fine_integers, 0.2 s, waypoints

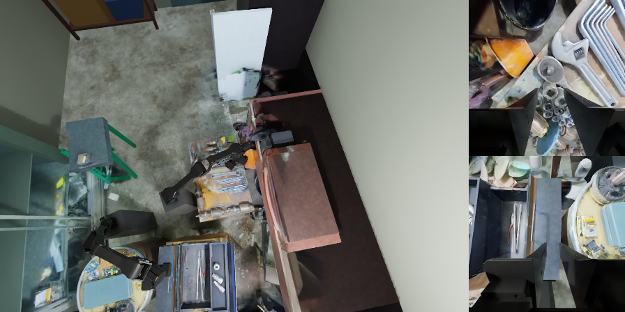R 373 39 287, 38 -16 -91, -33 -94 2, 20. L -84 700 68, 0 -1 -100, 50 -87 1, 42. Camera 292 529 1458, -28 12 -95, 41 91 0
37318,3909,28673,29439,-4883,6227,2035,-8423,69993,6767,30255,8099,18,4205

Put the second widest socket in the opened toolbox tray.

37313,3914,28666,29440,-4883,6225,2017,-8492,69948,5948,30263,7735,17,3867
